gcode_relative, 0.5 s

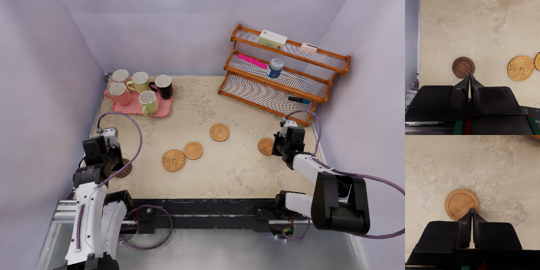R 278 -333 24, 68 -6 -73, -11 -99 -2, 0. L 183 342 101, 62 11 -77, 17 -99 0, 0. Camera -109 11 851, 48 -1 -88, 0 -100 0

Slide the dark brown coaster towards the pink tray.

T1 G91 G1 X6.2 Y-1.1 Z39.1 A-0.1 B0.1 C0.0 S0.0
T2 G91 G1 X-7.4 Y8.1 Z-22.8 A-0.6 B2.3 C3.6 S0.0
